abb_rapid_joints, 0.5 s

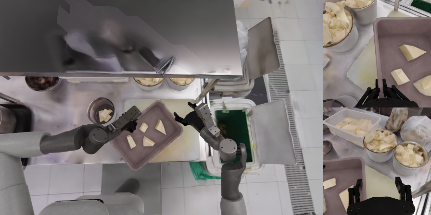R joints -23 53 37 -122 46 49 38, 419 -294 242, 71 52 -48, 58 -81 -2, 72. L joints -77 27 80 -116 -119 46 56, 389 -84 176, 43 -48 -76, -78 -62 -5, 4. Camera 225 -158 1054, 24 -5 -97, -1 -100 5
T_ROB_R: MoveAbsJ [-23.3,53.4,36.7,-122.1,46.0,49.0,38.5], vmax, fine, tool0;
T_ROB_R: g_MoveTo 72.4;
T_ROB_L: MoveAbsJ [-76.9,27.3,79.7,-116.0,-119.4,46.4,56.0], vmax, fine, tool0;
T_ROB_L: g_MoveTo 3.9;

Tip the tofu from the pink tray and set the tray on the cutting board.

T_ROB_R: MoveAbsJ [-30.6,69.3,37.0,-120.5,63.9,49.9,33.3], vmax, fine, tool0;
T_ROB_L: g_MoveTo 0.0;
